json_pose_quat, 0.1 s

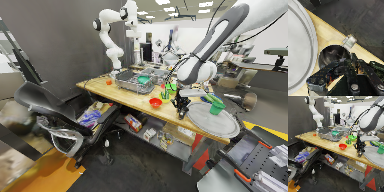R 476 103 73, -16 6 -99, 37 93 0, 6. Camera 200 522 468, 75 -39 -54, -45 -89 2
{"arm": {"position": [0.476, 0.103, 0.073], "rotation": [0.085, -0.190, -0.978, -0.016], "gripper": 0.006}}

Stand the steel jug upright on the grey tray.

{"arm": {"position": [0.478, 0.103, 0.072], "rotation": [0.085, -0.189, -0.978, -0.016], "gripper": 0.000}}
